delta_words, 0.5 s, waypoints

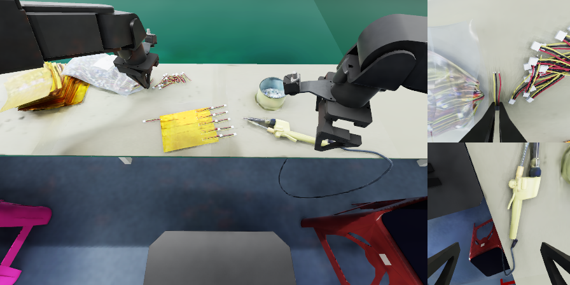R 221 320 225, 0 100 0, 28 0 96, 99. L -204 409 442, 0 100 0, 96 0 -27, 5. Base. Camera 426, 0 86 50, 100 0 0

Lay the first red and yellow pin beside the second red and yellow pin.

R right 0 tipaway 0 open 1 L right 4 up 12 near 30 tipaway 1 cw 13 tipright 1 close 4 B500500500
